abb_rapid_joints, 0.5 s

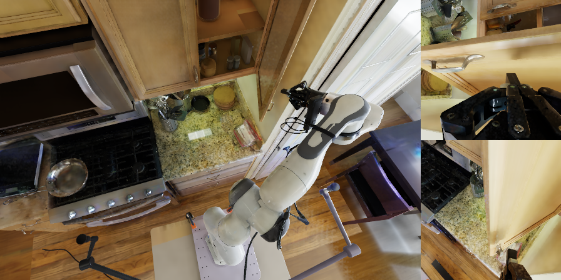R joints -75 8 11 -78 68 82 14, 470 -393 715, 79 51 -36, 41 1 91, 0. Camera 4 59 1400, 42 -11 -90, -25 -97 0
MoveAbsJ [-75.3,8.5,11.4,-77.8,67.9,82.1,13.9], vmax, fine, tool0;
g_MoveTo 0.0;

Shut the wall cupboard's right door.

MoveAbsJ [-73.0,-5.6,14.4,-94.7,70.2,91.1,12.8], vmax, fine, tool0;
